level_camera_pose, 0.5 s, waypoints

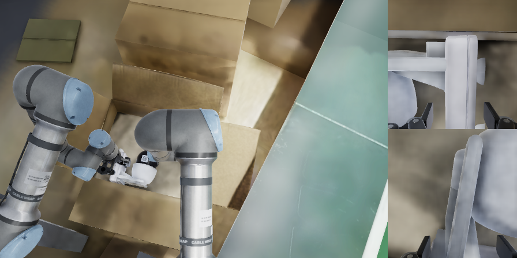R 1 1460 528, -1 100 -1, 8 1 100, 78. L -346 1433 456, 4 100 -1, -97 4 22, 63. Camera 1126, 0 91 41, 100 0 0
R500865382499600499508501600078 L413858364504600499403504522063

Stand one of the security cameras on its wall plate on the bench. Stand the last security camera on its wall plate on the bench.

R500867382499600499508501600013 L414860364504600499403504522000
